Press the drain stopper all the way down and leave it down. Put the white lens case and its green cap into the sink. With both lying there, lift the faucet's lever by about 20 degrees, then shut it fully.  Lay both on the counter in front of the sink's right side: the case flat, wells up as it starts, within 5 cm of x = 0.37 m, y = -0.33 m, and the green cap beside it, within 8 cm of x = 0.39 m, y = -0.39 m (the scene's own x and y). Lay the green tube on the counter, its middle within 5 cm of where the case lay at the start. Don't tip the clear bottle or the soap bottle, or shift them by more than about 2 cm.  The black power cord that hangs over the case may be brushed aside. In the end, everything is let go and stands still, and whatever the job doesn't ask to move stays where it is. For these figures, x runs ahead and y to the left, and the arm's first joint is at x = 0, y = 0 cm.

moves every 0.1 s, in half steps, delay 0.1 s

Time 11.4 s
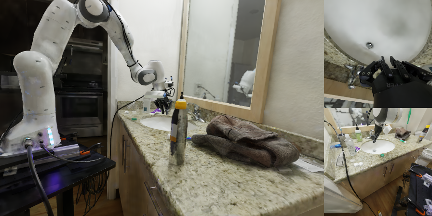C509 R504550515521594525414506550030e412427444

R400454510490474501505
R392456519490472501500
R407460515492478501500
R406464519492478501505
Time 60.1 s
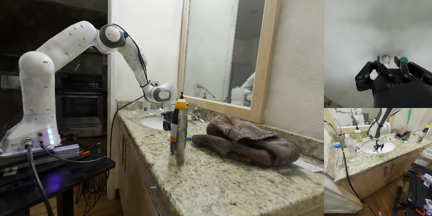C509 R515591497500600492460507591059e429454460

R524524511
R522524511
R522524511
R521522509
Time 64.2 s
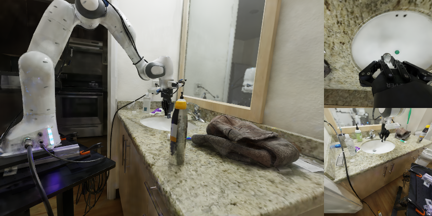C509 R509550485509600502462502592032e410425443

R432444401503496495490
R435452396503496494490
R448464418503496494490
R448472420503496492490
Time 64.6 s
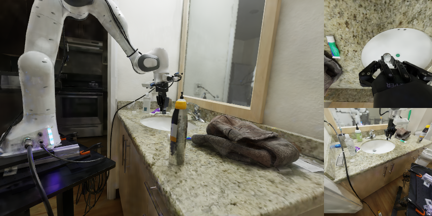C509 R501543472509600504462500592032e400418434

R448480418503496492490
R447484408503496490490
R444484401503496490490
R443484397505496489490
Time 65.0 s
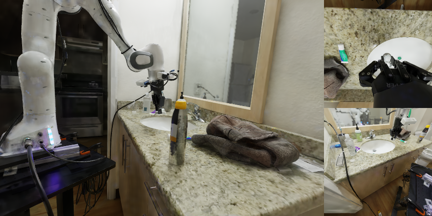C509 R495543460511599505462499592032e393415428

R450484418503496490490
R453494424505498489490
R456506429505498489490
R461524437503496492490
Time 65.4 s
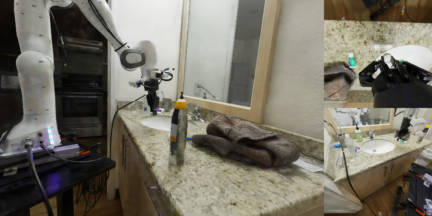C509 R489543449513599507462499592032e388413423

R466538446503496492490
R477542463501498494490
R485546476501498494490
R496544484
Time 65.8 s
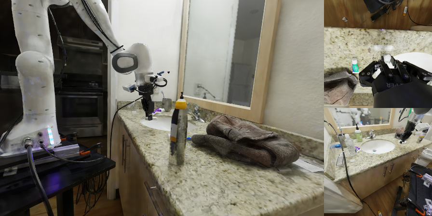C509 R485550444514599507461499592032e388413422

R503544490
R505532491
R505528495
R506524499
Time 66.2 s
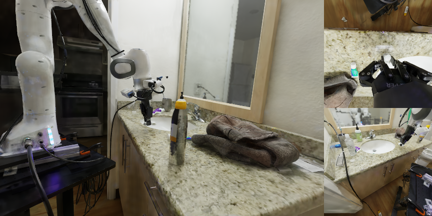C509 R485555443514599507461499592032e391414424

R506518501
R505518503
R505518503
R505516503
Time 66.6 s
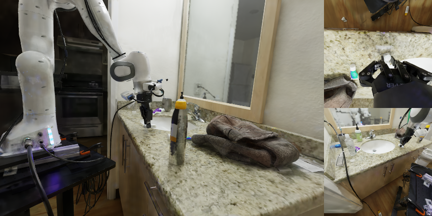C509 R485557443514599507461499592032e393414425

R505518503
R505518503
R505514503
R506508503
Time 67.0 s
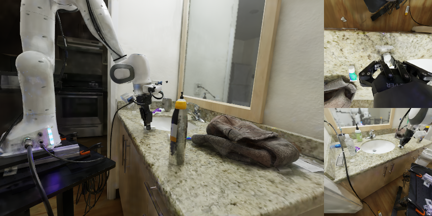C509 R485560443514599507461499592032e395415427

R506504503
R506500503
R506498503
R506498503
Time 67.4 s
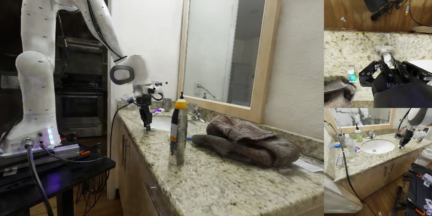C509 R485560443514599507461499592032e396415427

R504500501
hold
hold
R497500496
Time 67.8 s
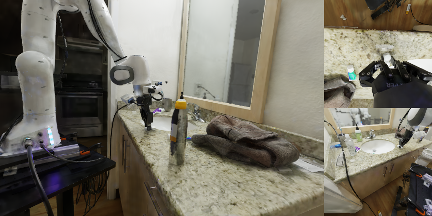C509 R486560444516598508460499592032e396415427

R497500496
hold
hold
hold
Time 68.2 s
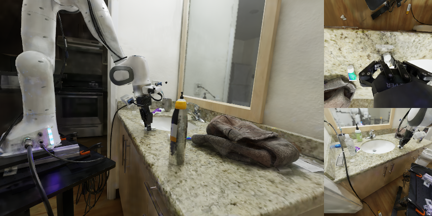C509 R486560443516598507460500592032e396415427

hold
hold
hold
R500496500502500500518
R500496500502500500518
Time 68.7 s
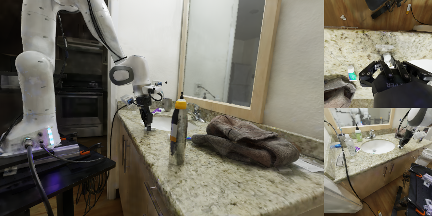C509 R486560443516598507460499592032e396415427

R500494500500500500518
R500494500500500500512
R500460502500506502500
R501428504499512504500
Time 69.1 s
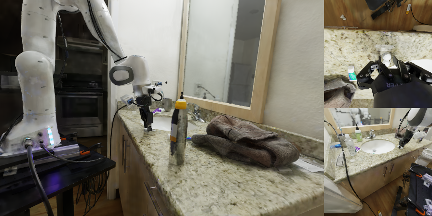C509 R486560443516598508460499592050e394415426

R504400530499522508500
R509382553500530512500
R516406574498530512500
R519440590497528510500
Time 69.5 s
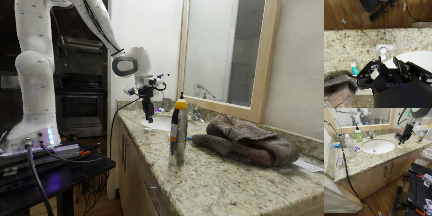C509 R487546449514599507470497595050e389413424

R521476594495524511500
R523500594493522511500
R529512593491522511500
R533516592491522511500
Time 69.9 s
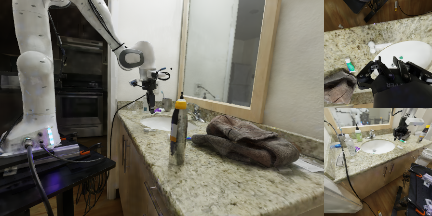C509 R489542465511599507481495598050e389413426

R535518594491522511505
R538520596491522511505
R538520596491522511500
R538528596491522511500
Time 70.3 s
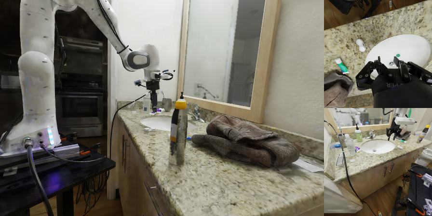C509 R493543478508600505490496599055e395416433

R538536596491522511500
R537542594491524511500
R539554591493524511500
R538562588493526511500
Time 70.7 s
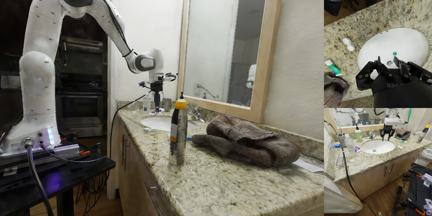C509 R496546489506600503498497600055e402420440

R538568584493524511500
R537578576493524511500
R536586572493524511500
R533590566493524511500
